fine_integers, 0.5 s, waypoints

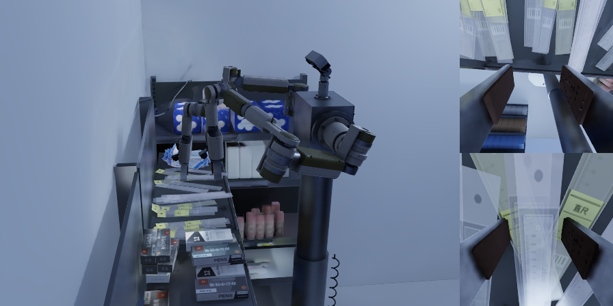R 566 -79 16, 8 3 -100, -10 -99 -3, 55. L 450 243 153, -7 -3 -100, 8 -100 2, 50. Camera 566 1774 793, -10 -93 -34, -99 11 0
56639,-7886,1551,-31042,1623,-1224,5509,45049,24258,15332,31129,1239,-1057,5021

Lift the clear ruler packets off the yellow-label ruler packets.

56645,-7849,1614,-31278,1642,-1259,3476,44976,24045,15080,31123,1145,-1078,4912
